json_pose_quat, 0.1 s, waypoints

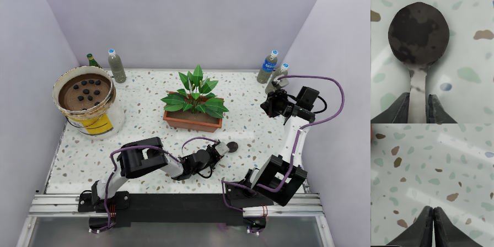R 299 -378 210, 82 33 -48, 36 -93 -1, 0. L 166 -213 19, 47 -84 -26, -87 -49 -1, 12. Camera -204 10 951, 50 -6 -86, -8 -100 2
{"right": {"position": [0.299, -0.378, 0.210], "rotation": [0.100, -0.845, -0.157, -0.502], "gripper": 0.000}, "left": {"position": [0.166, -0.213, 0.019], "rotation": [0.303, 0.685, -0.404, 0.525], "gripper": 0.012}}

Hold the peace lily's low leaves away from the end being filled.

{"right": {"position": [0.285, -0.340, 0.202], "rotation": [0.147, -0.826, -0.215, -0.500]}, "left": {"position": [0.165, -0.208, 0.085], "rotation": [0.311, 0.678, -0.396, 0.536], "gripper": 0.001}}
